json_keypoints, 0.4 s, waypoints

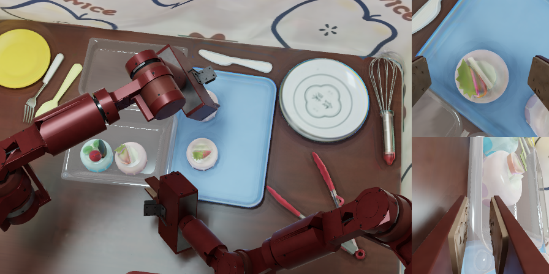R 376 120 43, 57 61 -55, 68 1 73, 13. L 579 34 92, 24 -33 -91, -81 -59 -1, 73. Camera 146 -19 1167, 30 3 -95, 11 -99 0
{"right": {"points": [306.8, 47.0, 108.6, 364.3, 119.8, 30.6, 387.0, 120.2, 54.9]}, "left": {"points": [549.7, 73.3, 201.7, 541.0, 6.9, 91.7, 616.6, 61.6, 92.3]}}

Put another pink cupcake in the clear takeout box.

{"right": {"points": [306.8, 47.0, 108.6, 367.9, 119.8, 34.4, 383.4, 120.1, 51.0]}, "left": {"points": [546.1, 77.7, 144.7, 537.3, 10.5, 35.0, 613.4, 65.8, 35.4]}}
